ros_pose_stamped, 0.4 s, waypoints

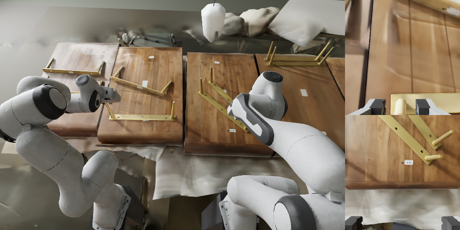R 336 -318 305, 0 2 -100, 0 -100 -2, 78. L 516 436 123, 24 -10 -97, 2 -99 11, 29. Camera -182 4 1112, 54 3 -84, 5 -100 0
right_pose: {position: {x: 0.3360, y: -0.3175, z: 0.3053}, orientation: {x: -1.000, y: 0.002, z: -0.001, w: 0.011}}
right_gripper: {position: 0.0777}
left_pose: {position: {x: 0.5162, y: 0.4365, z: 0.1235}, orientation: {x: 0.991, y: 0.017, z: 0.121, w: 0.052}}
left_gripper: {position: 0.0292}

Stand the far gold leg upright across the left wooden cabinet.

left_pose: {position: {x: 0.5138, y: 0.4374, z: 0.1621}, orientation: {x: 0.991, y: 0.036, z: 0.124, w: 0.045}}
left_gripper: {position: 0.0294}
